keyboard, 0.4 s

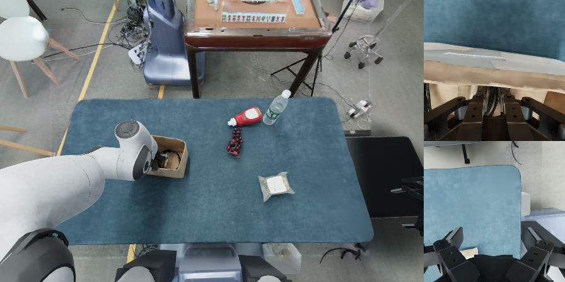R 551 574 32, 0 100 -3, -6 -3 -100, 85. L -243 822 245, 0 100 0, -100 0 0, 15. Camera 874, 1 92 39, 100 -1 0

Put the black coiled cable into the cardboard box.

L> x15
